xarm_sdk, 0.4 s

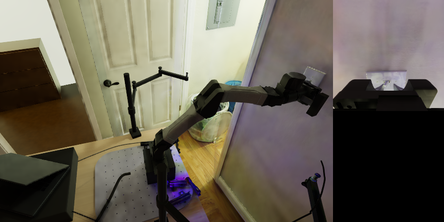R 678 -1 350, 99 15 -5, -4 -2 -100, 28. Camera -86 -562 771, 17 76 -62, 98 -22 0
arm.set_servo_cartesian([678.0, -1.2, 349.8, -92.6, -1.0, -81.1])
arm.set_gripper_position(322)

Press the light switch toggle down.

arm.set_servo_cartesian([680.0, -1.2, 326.6, -96.5, -0.1, -80.9])
arm.set_gripper_position(320)
